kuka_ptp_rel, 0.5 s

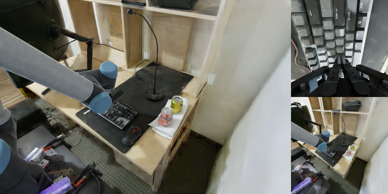R joints -200 -75 128 -136 -71 69, 465 61 55, 0 34 -94, -100 -1 0, 1. Camera 105 -479 649, 62 43 -66, 58 -81 1

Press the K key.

PTP_REL {A1 0.03, A2 -0.51, A3 -0.23, A4 0.70, A5 0.00, A6 0.03}
GRIP(0.0)
